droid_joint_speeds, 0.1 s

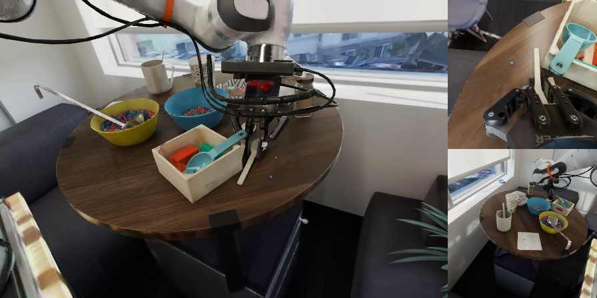R joints 0 46 -26 -76 -6 94 -45, 547 -295 17, -54 -23 -81, -38 92 -1, 24. Camera 227 -583 354, 51 62 -60, 71 -70 -11

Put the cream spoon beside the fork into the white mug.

[0.00, -0.01, 0.00, 0.00, 0.00, 0.00, 0.00, 0.66]
